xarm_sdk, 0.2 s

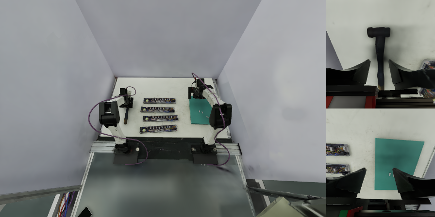R 427 -271 128, 51 1 -86, 1 -100 -1, 84. L 394 365 29, 42 17 -89, 1 -98 -18, 60. Camera -175 7 967, 50 1 -86, 0 -100 -1
right.set_servo_cartesian([426.6, -270.8, 127.6, -179.5, -30.7, 0.2])
right.set_gripper_position(839)
left.set_servo_cartesian([393.8, 364.7, 29.0, -168.6, -24.5, -4.1])
left.set_gripper_position(593)

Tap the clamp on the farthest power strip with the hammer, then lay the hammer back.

right.set_gripper_position(847)
left.set_servo_cartesian([402.0, 363.7, 12.6, -169.2, -22.9, -4.7])
left.set_gripper_position(584)
